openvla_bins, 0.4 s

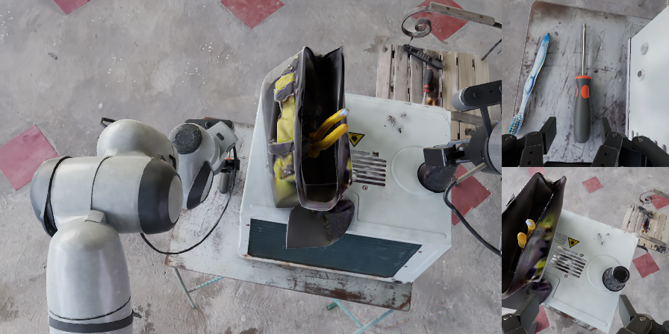R 334 -32 915, -12 -4 99, 97 -21 11, 88. L -83 9 1473, 16 18 97, 99 3 -17, 53. Camera 1438, 0 -41 -91

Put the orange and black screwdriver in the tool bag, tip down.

128 128 128 128 128 128 255 130 132 135 128 128 128 153
